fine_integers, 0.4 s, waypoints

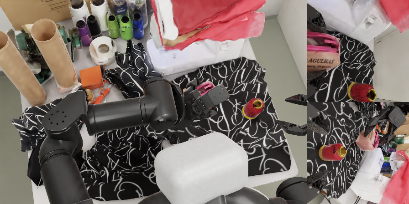R 350 -373 124, 50 73 -47, 82 -57 0, 78. L 443 -146 116, 51 -49 -71, -85 -41 -33, 74. Camera -12 96 1305, 35 -5 -93, -13 -99 0
35036,-37349,12380,-20787,-10891,-12487,7813,44290,-14565,11627,22813,-16392,11480,7352

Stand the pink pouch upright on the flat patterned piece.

35075,-37311,12324,-20778,-10945,-12546,7754,46261,-18046,7427,21954,-17038,11577,3301
